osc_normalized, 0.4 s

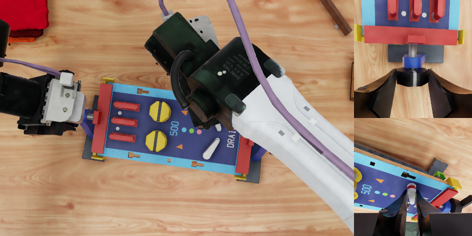R 314 -57 136, 30 -3 -95, 32 -94 13, 12. L 316 183 110, -4 -70 -71, -99 13 -7, 46. Camera 148 -1 755, 24 0 -97, 0 -100 0

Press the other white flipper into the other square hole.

[0.006, 0.006, 0.059, 0.010, -0.050, 0.012, 0.35, 0.000, 0.000, 0.000, 0.000, 0.000, 0.000, 0.99]
